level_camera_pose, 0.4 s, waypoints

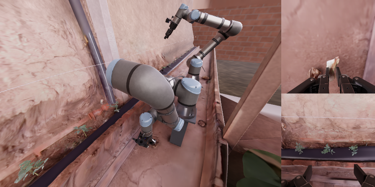R 282 70 1350, -42 88 23, 47 -1 88, 88. L 57 746 514, 8 98 15, -87 0 48, 19. Camera 690, 0 50 86, 100 0 0
R571518587458588523547499588088 L514687378508598515413500548019

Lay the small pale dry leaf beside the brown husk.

L515691378508598515413500549041
